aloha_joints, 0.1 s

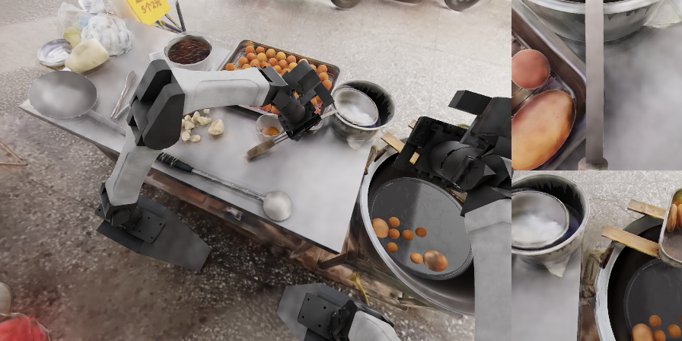R joints 1 73 71 -42 0 1, 336 -298 513, 72 1 -69, 1 -100 -1, 73. L joints -36 131 109 -36 5 7, 432 -15 342, 39 -38 -84, -69 -72 1, 42. Camera -13 -90 946, 41 19 -89, 42 -91 0
[-0.622, 2.286, 1.908, -0.624, 0.085, 0.114, 0.57, 0.017, 1.274, 1.241, -0.726, -0.004, 0.015, 0.98]

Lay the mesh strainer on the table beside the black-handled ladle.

[-0.621, 2.290, 1.907, -0.593, 0.089, 0.112, 0.57, 0.017, 1.274, 1.241, -0.726, -0.004, 0.015, 0.98]
